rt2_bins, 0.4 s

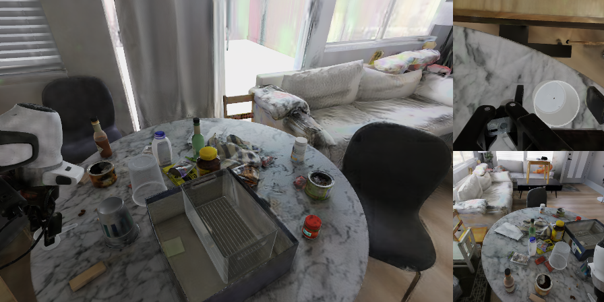R 257 92 41, -35 0 -94, -4 100 1, 70. Camera 222 -515 583, 68 46 -57, 57 -82 1

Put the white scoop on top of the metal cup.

0 128 128 128 127 128 129 206
